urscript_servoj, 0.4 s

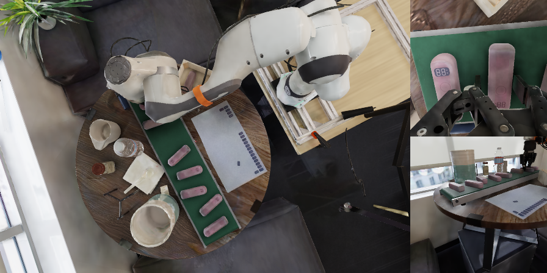R joints -5 14 -12 -100 2 114 -14, 603 -177 60, -1 -1 -100, 5 100 -1, 45. Camera 510 96 963, -3 -7 -100, -89 45 0
servoj([-0.0942, 0.2492, -0.2067, -1.7481, 0.0399, 1.9945, -0.2428])
rq_move(120)

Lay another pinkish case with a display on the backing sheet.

servoj([-0.0960, 0.2291, -0.2054, -1.7722, 0.0473, 2.0022, -0.2521])
rq_move(122)
